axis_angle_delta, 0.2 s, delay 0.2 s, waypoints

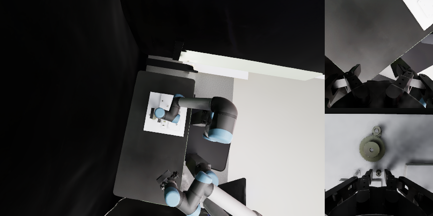R 470 -188 33, 0 0 -100, 2 -100 0, 30. L 326 253 293, -1 2 -100, -67 -74 -1, 85. Camera 434 -82 1293, 2 -14 -99, -99 -16 0

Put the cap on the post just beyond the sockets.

right position: -0.2 0.0 -0.1; rotation: -0.11 -0.30 -0.95 0.4; gripper: 0.0
left position: 0.0 0.0 0.0
